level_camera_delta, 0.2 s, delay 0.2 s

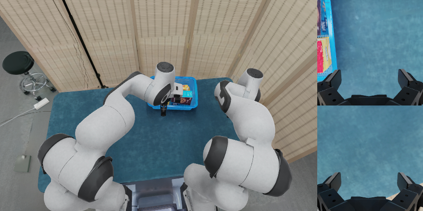R 410 936 521, 0 100 0, 36 0 93, 85. L 24 881 507, 0 100 0, -5 0 -100, 85. Camera 1181, 0 86 51, 100 0 0

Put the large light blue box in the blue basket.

done
